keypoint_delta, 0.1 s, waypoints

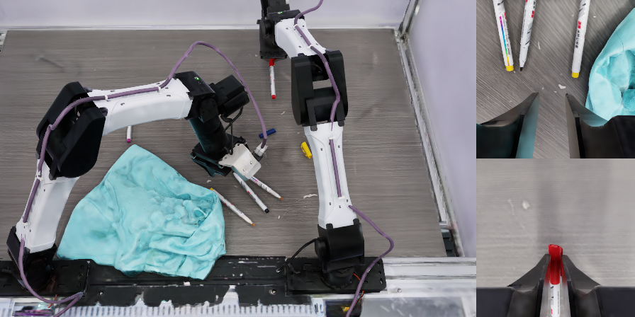R 88 1019 1015, -2 79 61, 100 1 2, 13. L -43 1003 653, 30 93 -19, -64 4 -77, 28. Camera 1070, 0 83 56, 100 0 0

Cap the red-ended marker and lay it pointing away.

R500526494514501498488501498 L501500500501500503495500497
